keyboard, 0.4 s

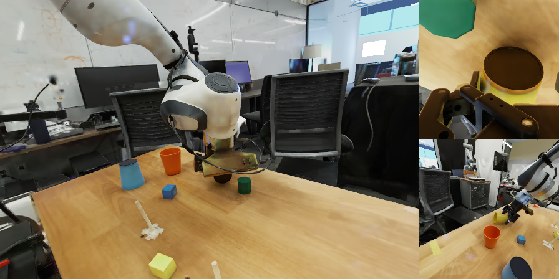R -2 304 620, -7 85 53, -99 0 -14, 88. Camera 331, -3 29 96, 99 10 0

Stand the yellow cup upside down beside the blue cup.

> x1
